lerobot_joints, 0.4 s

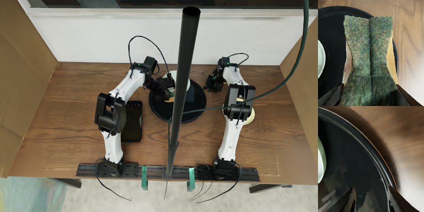R joints -6 127 105 -57 -19 16, 479 -238 80, 20 30 -93, -29 -89 -35, 32. L joints -21 107 94 -60 39 63, 348 7 192, -1 -66 -75, -100 0 2, 49. Camera -196 32 959, 53 2 -85, 3 -100 0
{"right_j1.pos": -5.5, "right_j2.pos": 127.0, "right_j3.pos": 104.8, "right_j4.pos": -56.7, "right_j5.pos": -19.0, "right_j6.pos": 16.4, "right_grip.pos": 33, "left_j1.pos": -20.8, "left_j2.pos": 107.4, "left_j3.pos": 93.7, "left_j4.pos": -59.6, "left_j5.pos": 39.0, "left_j6.pos": 63.2, "left_grip.pos": 51}

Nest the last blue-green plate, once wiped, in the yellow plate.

{"right_j1.pos": -0.8, "right_j2.pos": 137.1, "right_j3.pos": 122.9, "right_j4.pos": -63.8, "right_j5.pos": -19.7, "right_j6.pos": 12.3, "right_grip.pos": 35, "left_j1.pos": -20.8, "left_j2.pos": 107.4, "left_j3.pos": 93.7, "left_j4.pos": -59.6, "left_j5.pos": 39.0, "left_j6.pos": 63.2, "left_grip.pos": 47}
